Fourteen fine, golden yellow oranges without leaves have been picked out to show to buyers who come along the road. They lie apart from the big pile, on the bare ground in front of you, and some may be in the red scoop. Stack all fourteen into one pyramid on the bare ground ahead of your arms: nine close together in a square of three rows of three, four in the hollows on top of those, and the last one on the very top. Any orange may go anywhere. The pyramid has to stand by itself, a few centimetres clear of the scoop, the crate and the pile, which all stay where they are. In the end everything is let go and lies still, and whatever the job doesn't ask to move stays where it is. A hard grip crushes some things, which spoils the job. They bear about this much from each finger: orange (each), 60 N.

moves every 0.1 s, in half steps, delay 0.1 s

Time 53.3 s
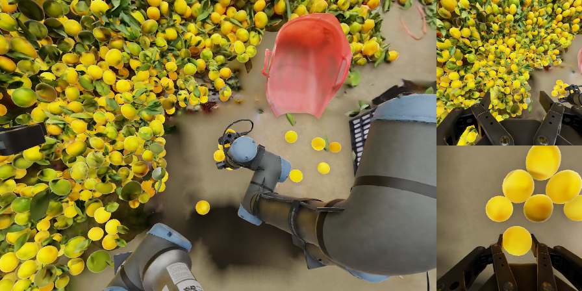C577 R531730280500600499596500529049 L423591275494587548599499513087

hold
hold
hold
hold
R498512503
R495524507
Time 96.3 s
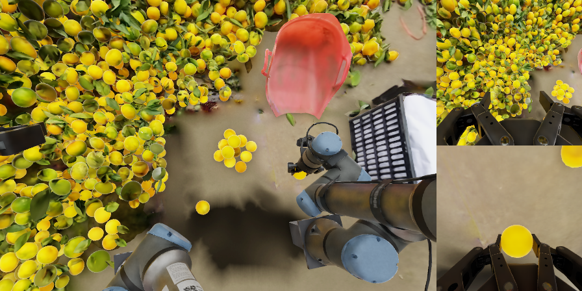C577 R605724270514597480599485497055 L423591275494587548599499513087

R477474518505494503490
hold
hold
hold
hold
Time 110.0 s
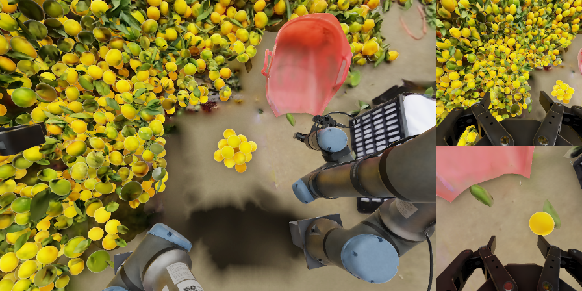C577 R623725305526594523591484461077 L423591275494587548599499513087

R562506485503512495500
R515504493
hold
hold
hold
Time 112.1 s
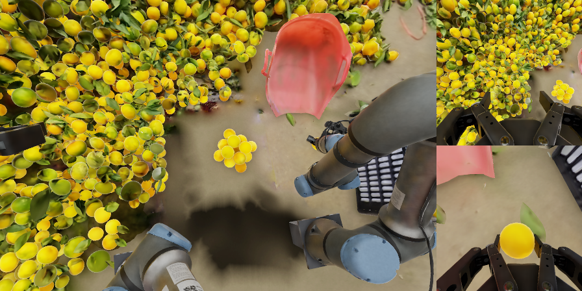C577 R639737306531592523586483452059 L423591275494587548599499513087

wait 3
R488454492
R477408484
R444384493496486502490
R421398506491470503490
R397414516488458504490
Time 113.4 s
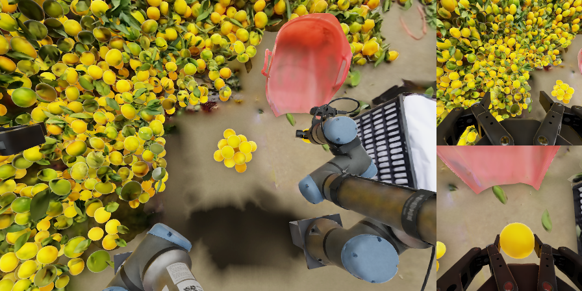C577 R609706307520596520598482489059 L423591275494587548599499513087

hold
hold
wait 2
R469504503497488501490
R390512504488460504490
R286522495475424507490
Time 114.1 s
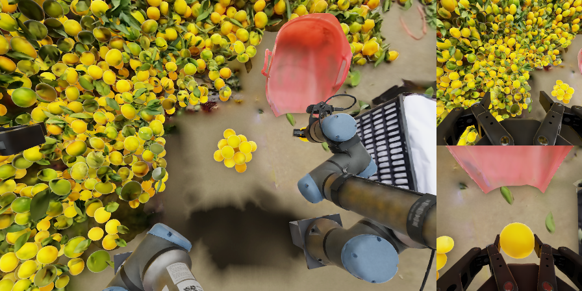C577 R601705308517597519599483501059 L423591275494587548599499513087

R214528470466400510490
R199528435465392512490
R239524414470404511490
R324516427480432508490
R420508461491468503490
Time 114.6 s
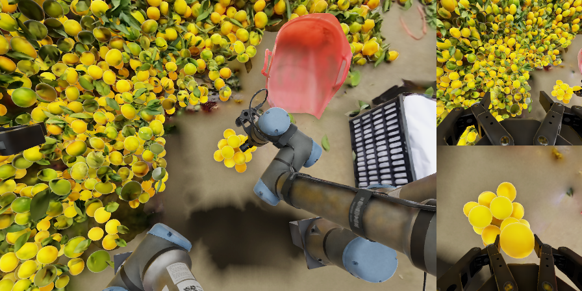C577 R542711295500600501571499570059 L423591275494587548599499513087

R482502490497492501490
R500500500
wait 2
R496510502
R493522503
R492526504
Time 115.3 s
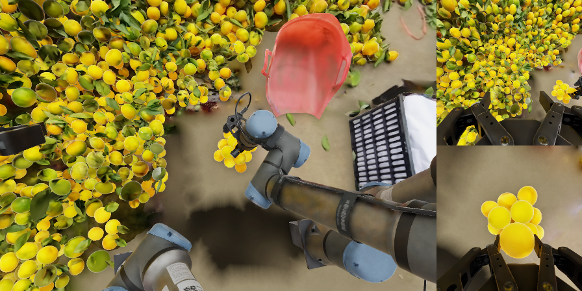C577 R539713294500600500569500572059 L423591275494587548599499513087

R496528502
R498528503
R500520500
R500508500500500500514
R500500500500500500507
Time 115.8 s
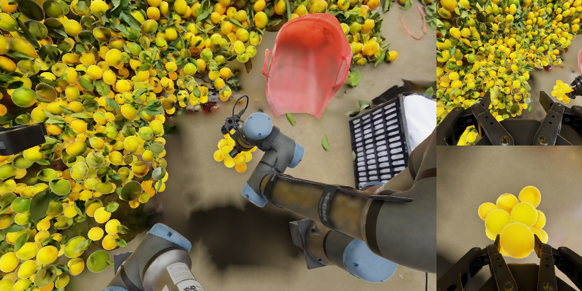C577 R538718294500600500569500572059 L423591275494587548599499513087

R500500500500500500507
hold
hold
hold
hold
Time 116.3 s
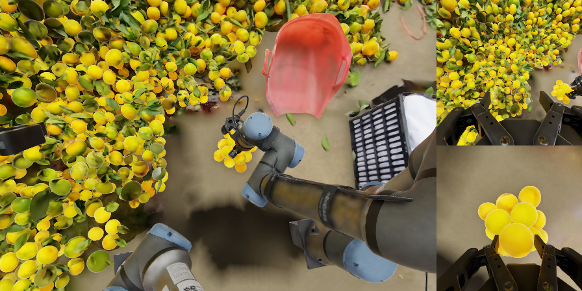C577 R539718294500600500569500572066 L423591275494587548599499513087

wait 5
R500452500
R500404500
R496366502502500501522
R497366501502500501522
R505366493502500501520
R512366486500500500507
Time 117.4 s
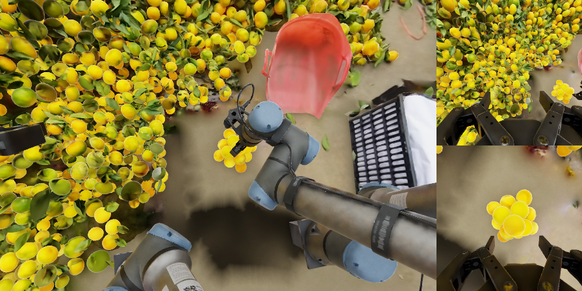C577 R539692294500600500569500572088 L423591275494587548599499513087

R511416488
R503464495
hold
hold
hold
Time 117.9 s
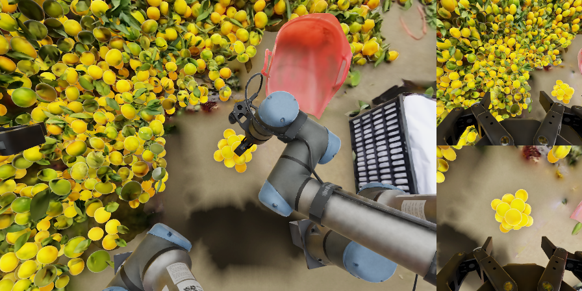C577 R540681292500600500569500572087 L423591275494587548599499513087

hold
hold
hold
hold
hold
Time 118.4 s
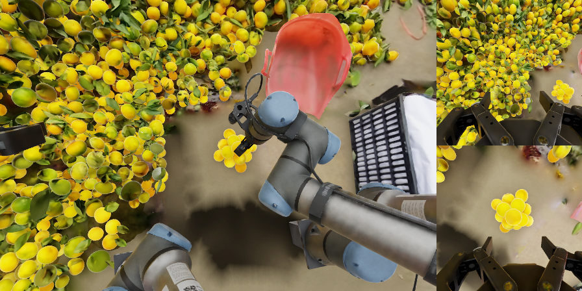C577 R540681292500600500569500572087 L423591275494587548599499513087

hold
hold
hold
hold
hold
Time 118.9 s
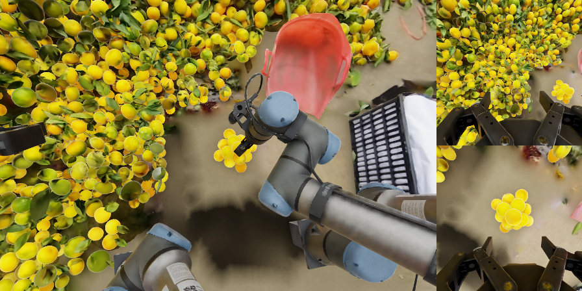C577 R540681292500600500569500572087 L423591275494587548599499513087

done
